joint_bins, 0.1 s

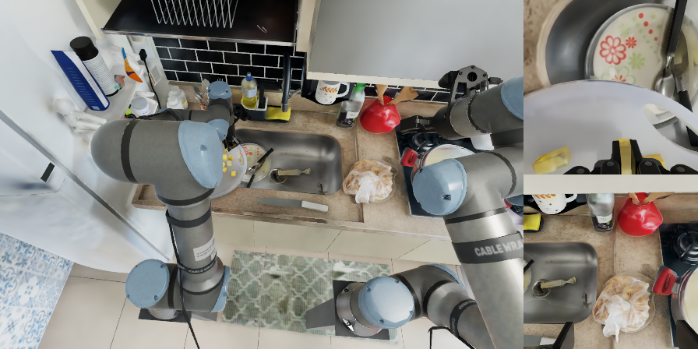R joints -72 -53 -112 -76 81 17, 377 -363 431, 50 1 -87, -1 -100 -2, 88. L joints -88 -114 -107 -49 90 36, 570 190 38, 0 0 -100, -56 -83 0, 12. Camera -99 10 970, 51 3 -86, 7 -100 1

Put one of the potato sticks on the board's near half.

128 128 128 128 128 128 255 128 131 124 129 128 123 0
